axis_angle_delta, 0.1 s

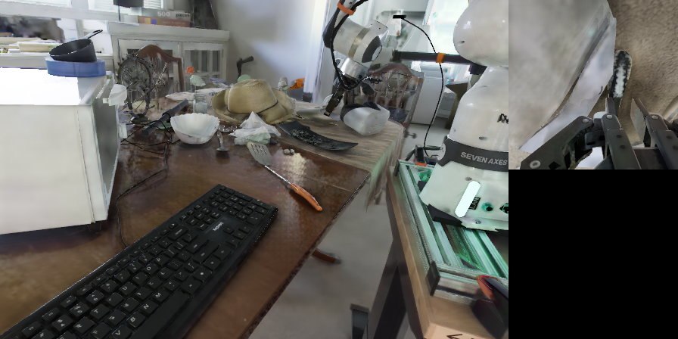R 500 322 37, 0 34 -94, -100 7 3, 22. Camera -662 260 308, 88 25 -41, 30 -95 7

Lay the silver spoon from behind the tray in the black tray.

position: 0.6 0.4 -0.2; rotation: 0.66 -0.64 -0.40 2.5; gripper: 2.2
